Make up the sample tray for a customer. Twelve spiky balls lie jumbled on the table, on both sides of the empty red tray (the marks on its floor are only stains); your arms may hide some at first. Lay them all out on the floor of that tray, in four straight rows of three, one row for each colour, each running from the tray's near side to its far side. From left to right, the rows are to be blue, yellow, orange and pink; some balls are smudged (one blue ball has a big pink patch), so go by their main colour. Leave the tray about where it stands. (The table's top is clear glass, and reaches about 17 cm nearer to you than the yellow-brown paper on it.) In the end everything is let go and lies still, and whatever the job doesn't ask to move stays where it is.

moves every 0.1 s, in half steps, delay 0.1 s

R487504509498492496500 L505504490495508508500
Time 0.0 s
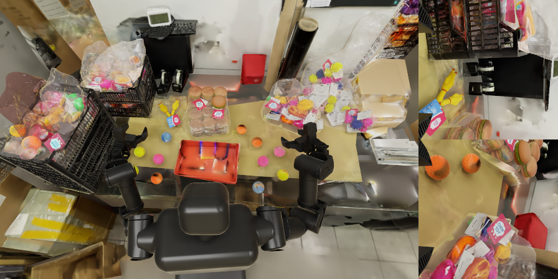C561 R599755395467557575591499541095e602764291 L402755413519525595598502480095e413780289

R474508516495484491500 L512510481491514513500
R462514522493478487500 L515516473486518521500
R455516526492476483500 L521520468484524525500
R451518527492474483500 L519518466481524526500
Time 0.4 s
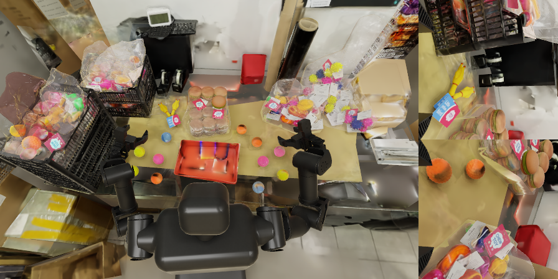C561 R592757399463563568584493553095e605760294 L405757408527536589594512467095e403776287

R453516528491474485500 L517520466482524524500
R455516528491474485500 L519518468484524525500
R455514528492474483500 L519520468484524525500
R453516528492474483500 L521520466482524524500
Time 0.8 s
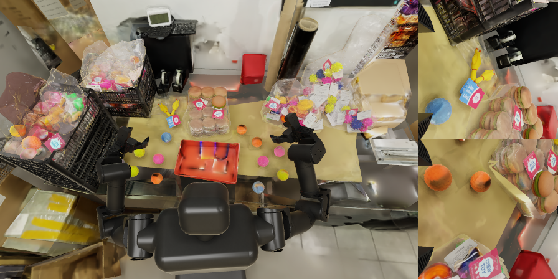C561 R582760405459571557572487568095e607754300 L409760401534552578583522449095e390768284

R453516528491474485500 L519520466483524527500
R455516528491474485500 L519516468483524527500
R457514528492474483500 L519518468484526525500
R457516528492474483500 L517516469484526525500
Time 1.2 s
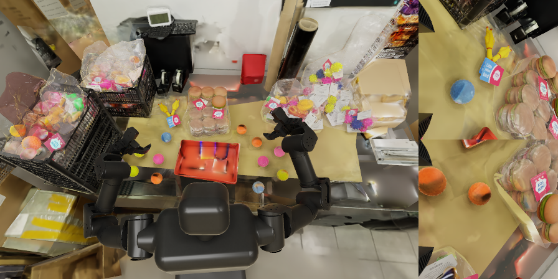C561 R573764410458579544556484582095e607747309 L413764394536567565568529433095e379757283

R457516530492474483500 L517520469484524525500
R457520530492474483500 L515520469484524525500
R457520528494474483500 L515522469484524525500
R459522526491476485500 L513522473483524527500
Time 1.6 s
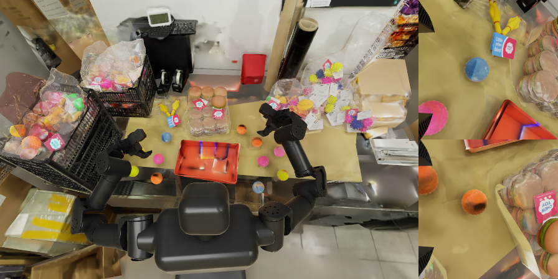C561 R564768416460586532537483591095e602741319 L416769387533580550550530419095e373747285

R459524526491476485500e471468547 L515524473483524527500
R459526526492476483500e470466545 L512524475484524525500
R463528527492474483500 L513526473484524525500
R466528523493476485500 L510524477486522523500
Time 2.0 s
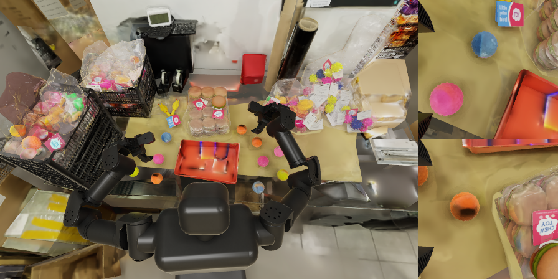C561 R555773421466592519517486598095e596737328 L419774381525591534530526408095e371739289

R474524520495482487500 L510520483488520519500
R478520516495486489500 L505518488490514515500
R489510509497492494500e486476517 L503510494495508510500
R491508507496494496500e493476513 L507508495495508508500
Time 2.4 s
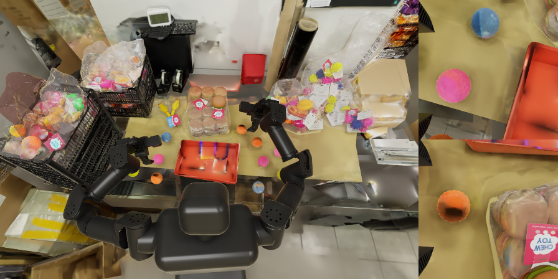C561 R550777424470595513505488599095e589734334 L420778378518595525517522404095e371736292

R495508510499492494500 L505508494495508508500
R489512507499492494500 L505510494495508506500
R491510505498494496500 L503508494495506506500e497484508
R493506505498494496500 L502506496495504506500e497482510
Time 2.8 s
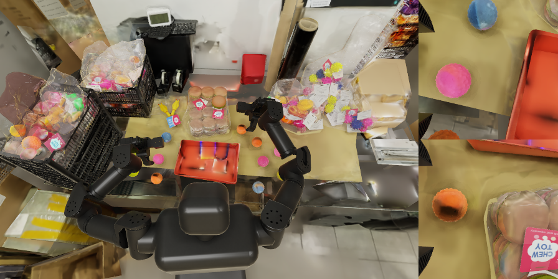C561 R549779425473596510500489599095e587731336 L421780377515597521511519402095e371736294

R493506505498496496500 L500504498497504506500
R493506505498496498500e491480511 L500506496497504506500
R493506505498494498500e491478511 L503506494497504506500
R502502504 L502504498
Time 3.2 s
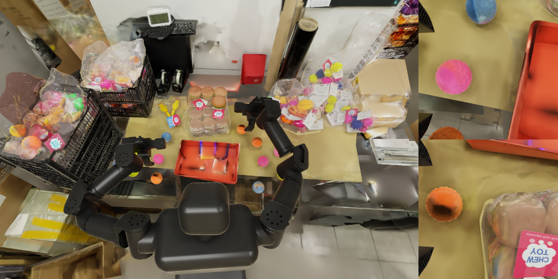C561 R548781426475596508496491599095e585729337 L421781376511598518507518402095e371734295

hold
Le498488502
Le498488502
hold
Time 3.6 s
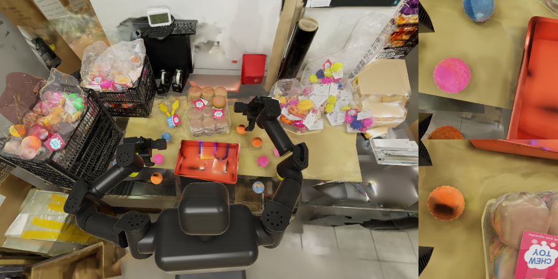C561 R548781426475597508496491599095e584728338 L422781376511598518507518402095e371733296

hold
hold
hold
hold
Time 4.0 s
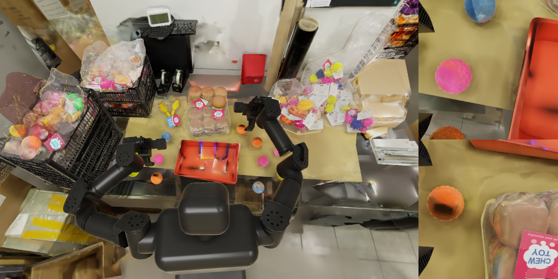C561 R547781426475597508496491599095e584728338 L422781376511598518507518402095e371733296

hold
hold
hold
hold
R500520498500500500488
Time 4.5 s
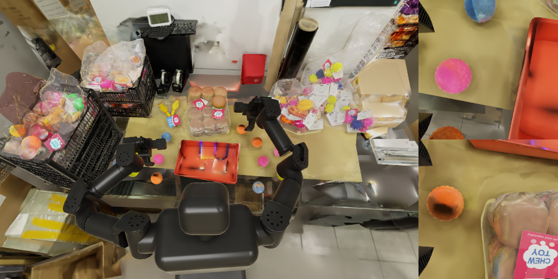C561 R547781426475597508496491599095e584729338 L421781376511598518507518402095e371732296

R500540496500500500488
R499558494498500500489
R494564495498500498494
R492556497
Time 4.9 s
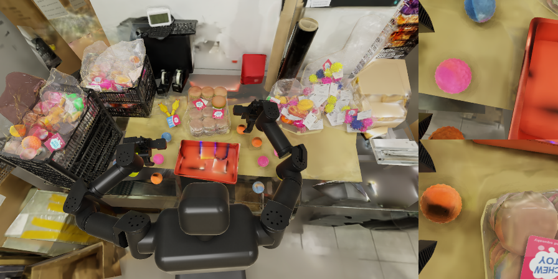C561 R546790426475596509496490599082e584732337 L421781376511598518507518402095e371732296

R494546497
R498530500498502500460
R500522498498502500460
R502512500500500500460
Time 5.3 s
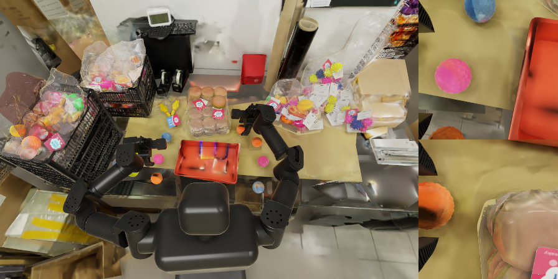C561 R545796426475597508496491599055e582734337 L421781376511598518507518402095e371732296

R502506498500500500460
R502504498500500500460
R504506498500500500460
R504484498498500500460
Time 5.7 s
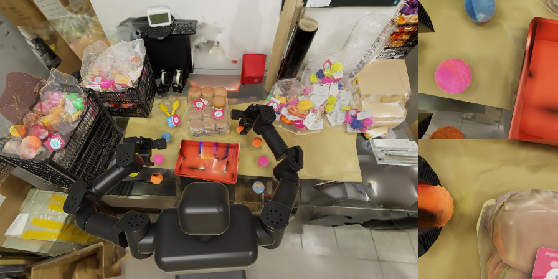C561 R545796426475597508496491599048e582734337 L421781376511598518507518402095e371732296

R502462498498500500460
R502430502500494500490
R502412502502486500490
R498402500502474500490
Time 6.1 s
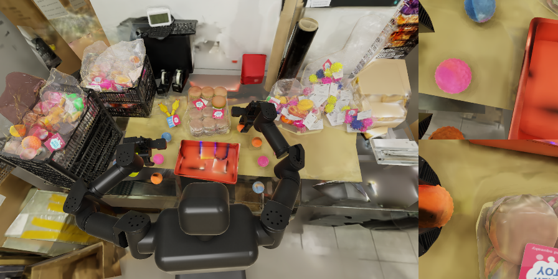C561 R545785425475597506491492599045e582730338 L421781376511598518507518402095e371732296

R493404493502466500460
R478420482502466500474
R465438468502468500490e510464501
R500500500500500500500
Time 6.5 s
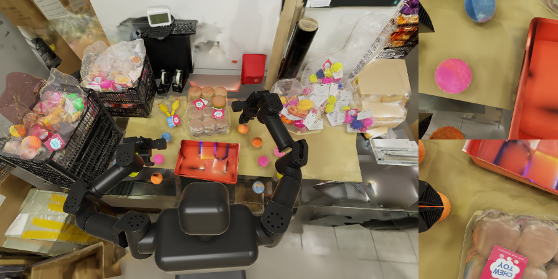C561 R540769421473596500467491594000e582723340 L421781376511598518507518402095e371732296

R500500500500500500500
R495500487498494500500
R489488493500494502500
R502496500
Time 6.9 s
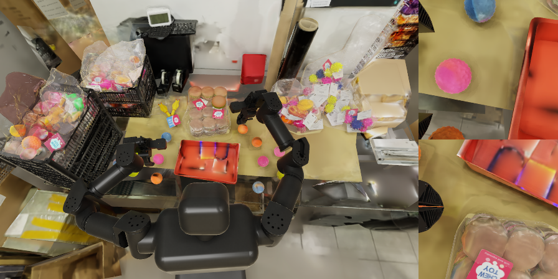C561 R539770421473596499467491594000e583721340 L421781376511598518507518402095e371732296

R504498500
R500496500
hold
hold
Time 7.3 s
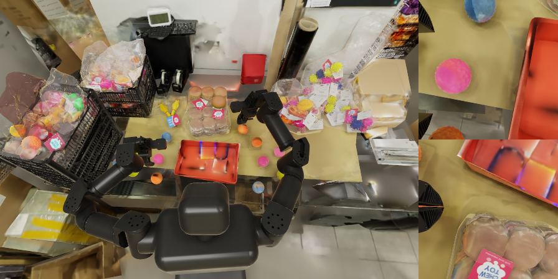C561 R540769421473596499467491594000e583721340 L421781376511598518507518402095e371732296

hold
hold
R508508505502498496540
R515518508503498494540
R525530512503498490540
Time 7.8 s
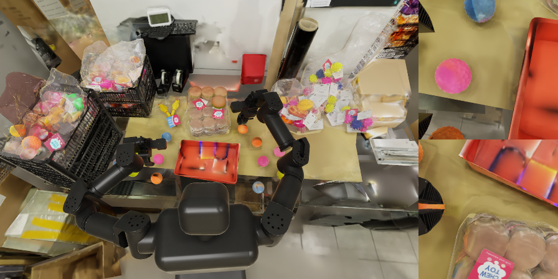C561 R541770422474597500466491594025e583721340 L421781376511598518507518402095e371732296

R529532515503498490540
R523528512503498490540
R519524510503498492535e500488502
R515520508503498494521e500488502
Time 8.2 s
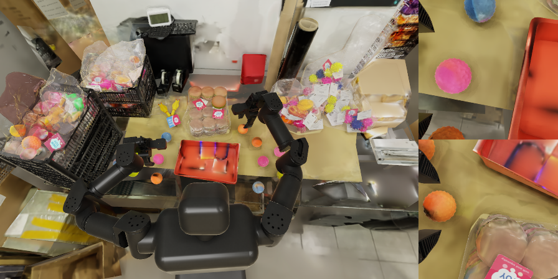C561 R545776424480598502463491592075e581721341 L421781376511598518507518402095e371732296

R522516506501500492510
R518514506
R510512505502498496500
R510510505
